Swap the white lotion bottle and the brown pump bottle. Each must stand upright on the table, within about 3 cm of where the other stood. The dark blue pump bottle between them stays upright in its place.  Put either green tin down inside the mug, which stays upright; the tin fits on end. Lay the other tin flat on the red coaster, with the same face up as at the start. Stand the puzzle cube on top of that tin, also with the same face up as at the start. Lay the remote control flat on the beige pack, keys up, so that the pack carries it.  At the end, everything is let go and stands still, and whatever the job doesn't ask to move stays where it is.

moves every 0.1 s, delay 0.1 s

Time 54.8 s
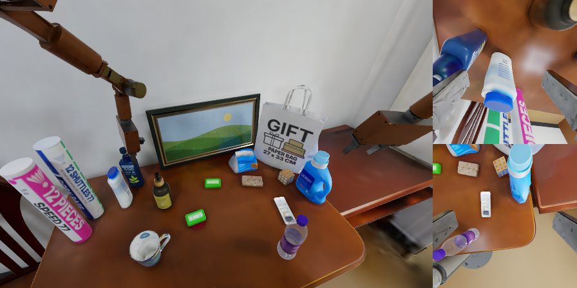C537 R610593350485594531599513511084e673485275 L412621379489599489560497420063e413490328 E500537

L497474476500471500500e509478478
L499484486501483500500e506486486
L500493496501495500500e502494494
hold
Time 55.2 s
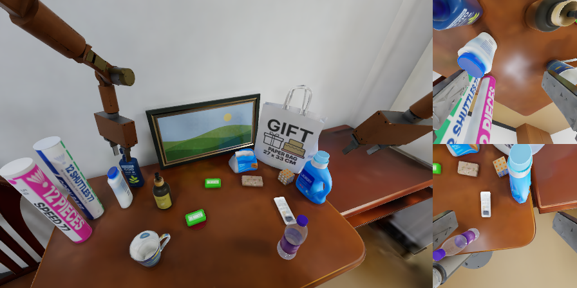C537 R610593350485594531599513511084e673485275 L411611370493599485584498446063e416481320 E500537

hold
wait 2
L491510501500488500500e498507507
L470532502501463500500e494521520
L452547502502446501500e491532528
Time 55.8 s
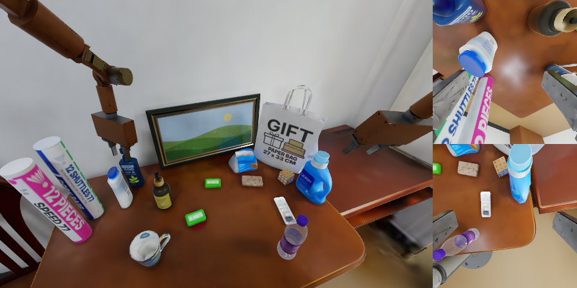C537 R610593350485594531599513511084e673485275 L408614371496599486592498460063e416483321 E500537

L457538500501457502500e492527522
L480518499500481501500e496514511
L496504499500497500500
hold
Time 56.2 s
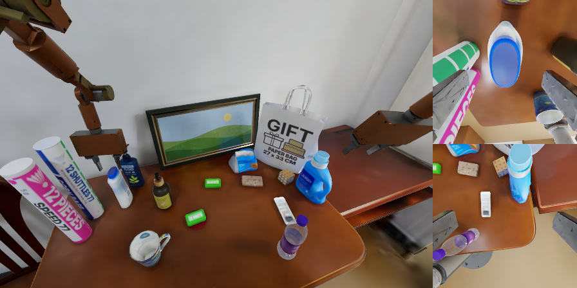C537 R610593350485594531599513511084e673485275 L394627371501599486600500508063e413491329 E500537

hold
hold
hold
L499504500500499500510
L499508500500498500510
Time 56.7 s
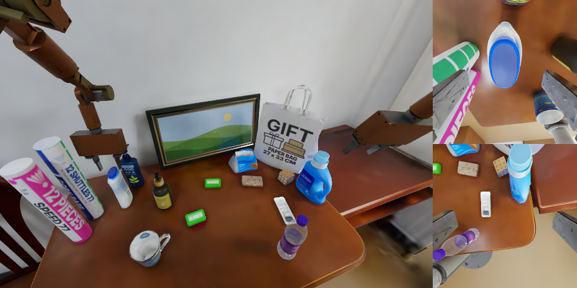C537 R610593350485594531599513511084e673485275 L394627371501599486600500508066e413492329 E500537

L499510500
L499510500
L500509499
L500508500
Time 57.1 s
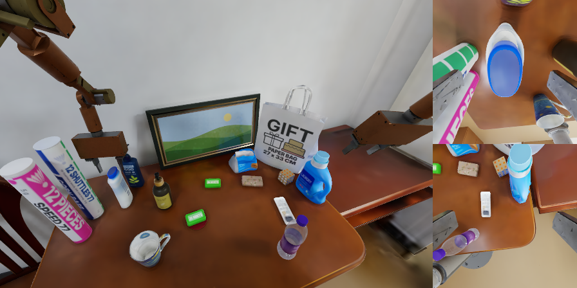C537 R610593350485594531599513511084e673485275 L394631372501599486600500509072e413494331 E500537

L500508500
L500507500
L500506500
L500505500
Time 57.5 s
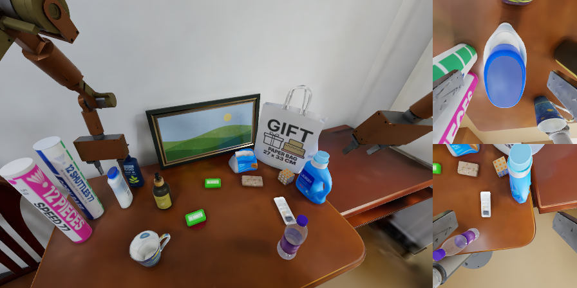C537 R610593350485594531599513511084e673485275 L394633372501599486600500509072e413495332 E500537

L500505500
L500505500
L500504500
L500504500
